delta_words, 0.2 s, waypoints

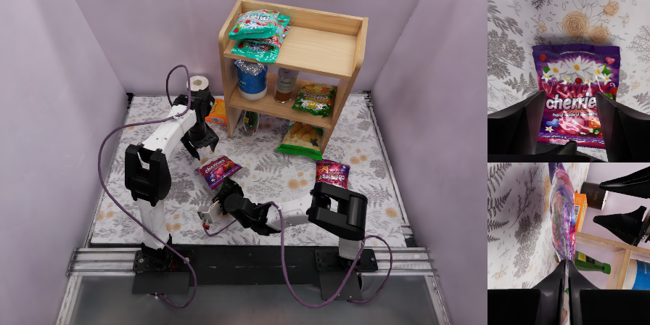R -77 846 427, -58 34 74, -21 -94 26, 2. L -158 829 539, -11 98 14, 79 1 62, 58. Camera 951, -1 86 51, 100 2 0

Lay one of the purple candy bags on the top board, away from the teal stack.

R right 1 tipaway 0 close 2 L right 1 down 1 near 1 tipnear 1 close 1
